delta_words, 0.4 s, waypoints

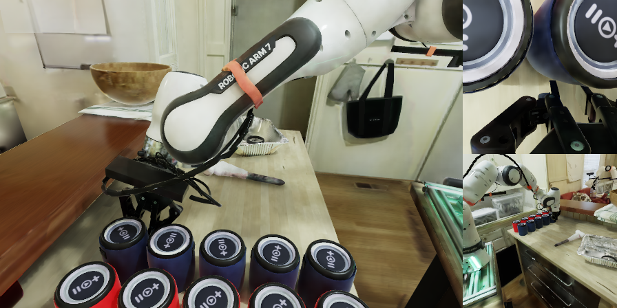R -176 401 397, -28 93 -24, -95 -25 17, 22. Camera 440, 2 45 89, 100 -4 0

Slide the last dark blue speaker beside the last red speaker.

R left 4 down 1 near 4 tipaway 0 close 1
